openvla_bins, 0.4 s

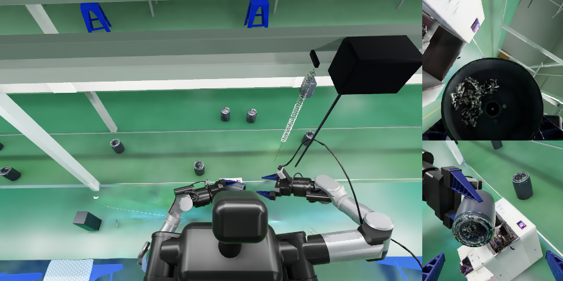R 248 219 1137, -87 -2 49, 42 -52 74, 102. L 125 247 1182, 91 -18 37, -3 -92 -39, 69. Camera 1345, -3 -55 -83

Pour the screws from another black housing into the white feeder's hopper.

128 128 128 128 128 128 253 122 124 128 109 154 106 114
